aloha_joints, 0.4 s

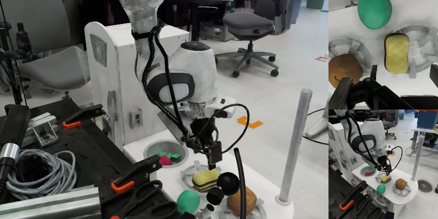R joints 8 60 -5 -108 24 177 -9, 589 -9 123, 14 -2 -99, 15 99 0, 78. Camera 125 -512 663, 48 73 -49, 84 -54 0
[0.135, 1.052, -0.084, -1.893, 0.418, 3.081, -0.164, 0.89]

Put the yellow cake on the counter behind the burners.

[0.118, 1.156, -0.072, -1.797, 0.413, 3.089, -0.167, 0.90]
